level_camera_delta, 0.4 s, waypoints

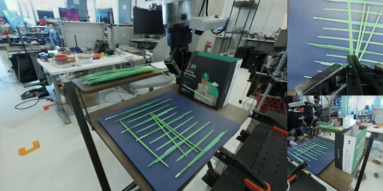R 128 168 440, 18 98 -5, -68 9 -73, 5. Camera 361, 2 46 89, 100 -4 0

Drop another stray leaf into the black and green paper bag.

R592391600524508519495
